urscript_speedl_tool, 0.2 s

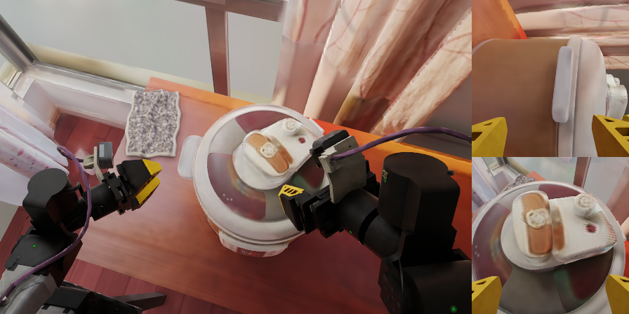R 114 491 150, -42 64 65, 86 4 51, 73. L -160 630 198, 80 26 54, 24 -96 11, 59. Camera 833, 0 94 35, 100 0 0

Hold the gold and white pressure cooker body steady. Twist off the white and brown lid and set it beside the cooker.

speedl(in_tool([0.019, -0.017, 0.026, 0.06, 0.04, -0.08]), a=5) # right
rq_move(56) # right
speedl(in_tool([-0.011, -0.002, 0.015, -0.15, 0.05, -0.12]), a=5) # left
rq_move(96) # left
